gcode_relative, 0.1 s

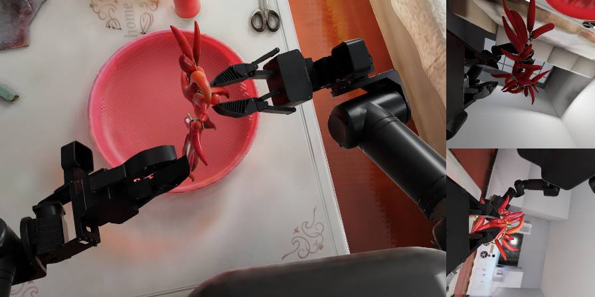R 380 -5 318, -14 95 28, 97 8 21, 24. L 295 75 312, 23 -91 33, 27 39 88, 34. Camera 151 33 971, 22 -4 -97, -19 -98 0

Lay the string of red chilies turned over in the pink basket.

T1 G91 G1 X0.0 Y0.0 Z0.0 A0.0 B0.0 C0.0 S0.0
T2 G91 G1 X1.2 Y-5.5 Z2.1 A-0.1 B0.1 C-0.3 S34.0
